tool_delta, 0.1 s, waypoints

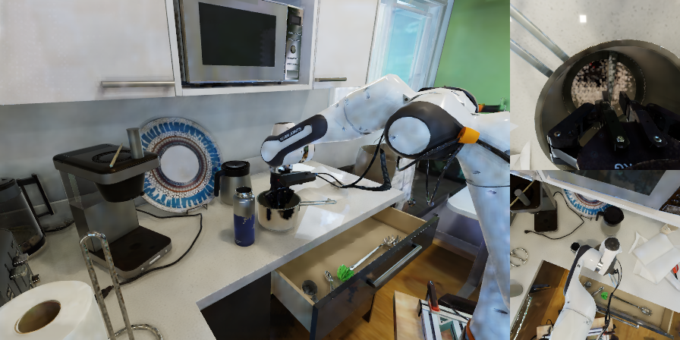R 90 499 846, -3 100 -7, -84 -7 -54, 24. Camera 551, 0 36 93, 100 0 0

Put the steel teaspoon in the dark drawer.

R492501520499498501499
